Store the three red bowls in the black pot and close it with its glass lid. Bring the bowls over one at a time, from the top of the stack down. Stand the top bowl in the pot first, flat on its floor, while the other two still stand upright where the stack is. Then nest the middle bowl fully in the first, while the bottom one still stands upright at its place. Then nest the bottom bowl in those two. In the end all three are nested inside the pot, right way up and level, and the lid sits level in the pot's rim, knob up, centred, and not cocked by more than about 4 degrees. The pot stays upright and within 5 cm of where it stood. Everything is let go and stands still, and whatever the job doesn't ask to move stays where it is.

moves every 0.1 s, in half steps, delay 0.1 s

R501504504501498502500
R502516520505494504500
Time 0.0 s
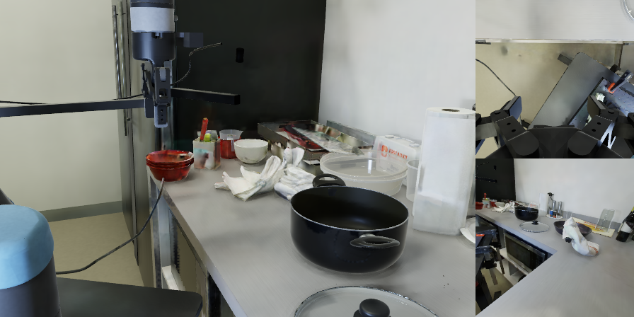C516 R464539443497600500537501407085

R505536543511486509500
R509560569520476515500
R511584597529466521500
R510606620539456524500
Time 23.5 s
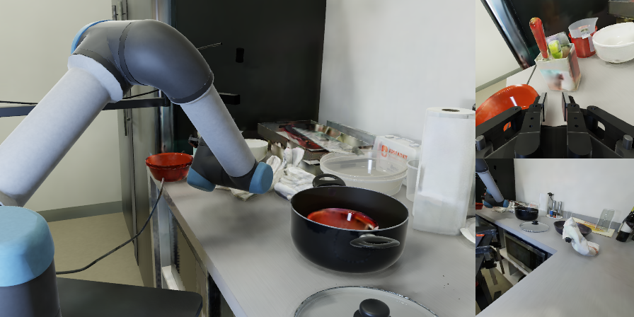C516 R473587582480541589595530507021

R453514520
R475512510
R486510505
R491508501
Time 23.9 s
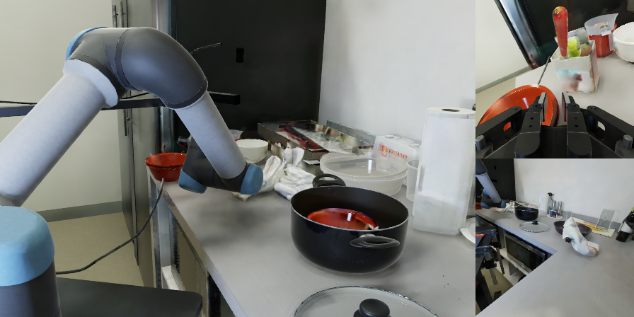C516 R468588584479540589595531509021

R496508501
R497506499
hold
hold
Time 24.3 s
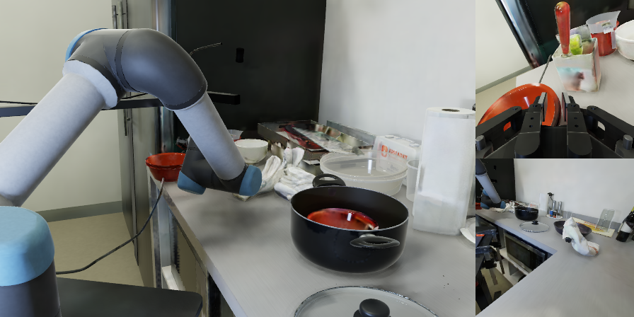C516 R467589584478541589595531509021

hold
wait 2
R497506507489496498500
R495512513481492496500
R490518521471490496500
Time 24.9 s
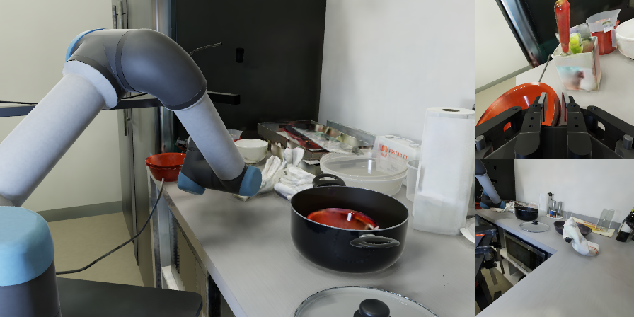C516 R467590585478543588595531509021

R489518527466488497500
R487520524473490497500
R486520519482494498500
R489514512489496498500
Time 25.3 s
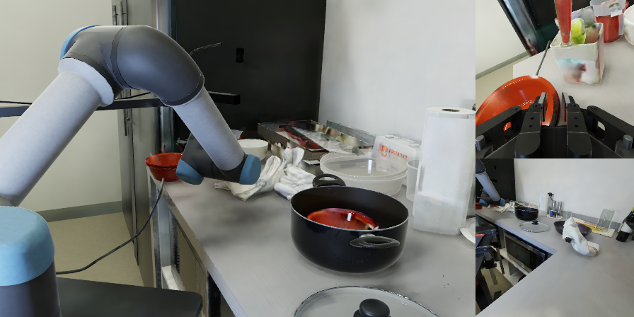C516 R465594587475554580595531509021

R493510507
R496506505
R497504502
hold
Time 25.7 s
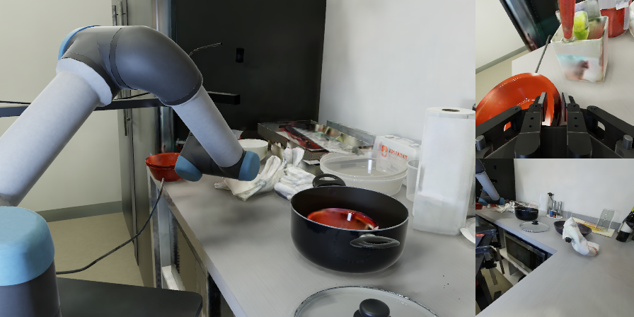C516 R465595588474556579595531509021

hold
R498500501500500500479
R500500500500500500479
R500500500500500500479
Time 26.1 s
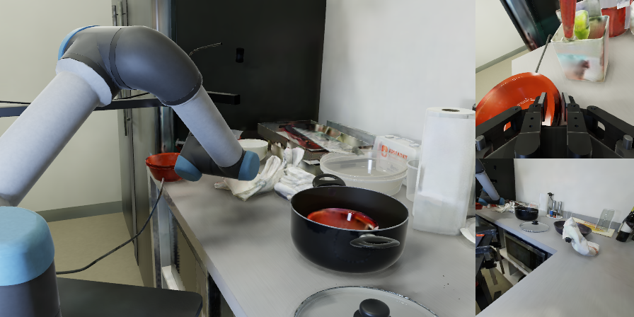C516 R464595588474556579595531509020

hold
R500500500500500500494
hold
hold
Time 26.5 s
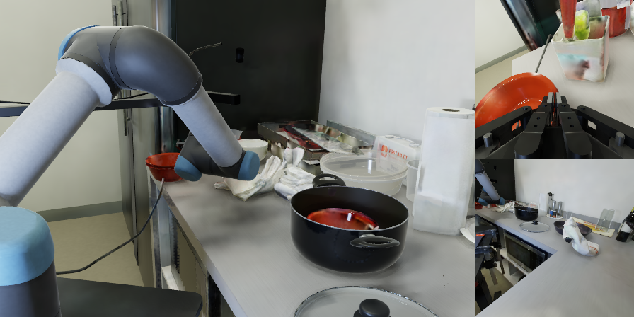C516 R464595588474556579595531509003

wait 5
R500490500503500501497
R500480500506500501497
R500468500510502500497
R502456499516504501497
R502458499516506501497
R503454498516506501497
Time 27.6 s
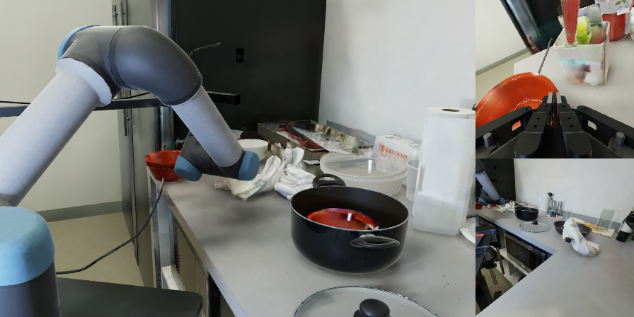C516 R464592589475552581595531509003

R503452498516506501497
R503448498516506501497
R502456496513504501497
R504454495516504501497
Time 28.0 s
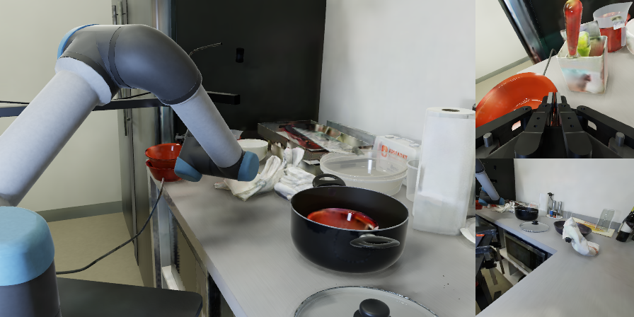C516 R464588589476548585595531509003

R505452494516504501497
R507448493518506502497
R507456493516506501497
R505466494511504502497
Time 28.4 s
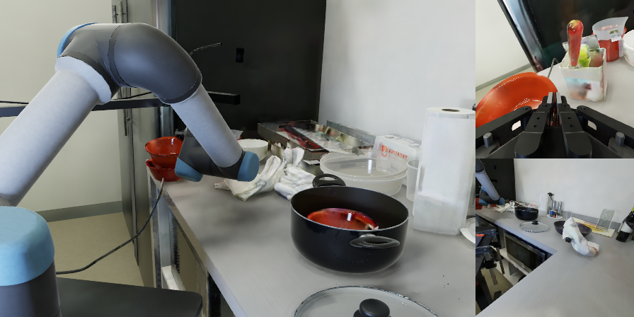C516 R465582588478542588595531509003

R504476495508502502497
R502484496
R502488496
R502492496
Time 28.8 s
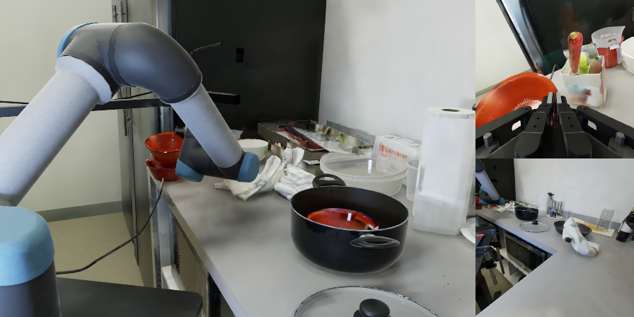C516 R465580588478539590595531509003

R503494498
R502496499
hold
hold
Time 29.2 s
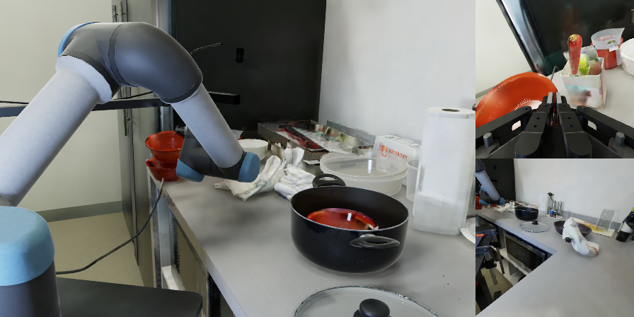C516 R465580588478538590595531510003

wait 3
R517498493497502499497
R567492473494506502497
R641484437490514502497
R723474387482522505497
R697476398485520503497
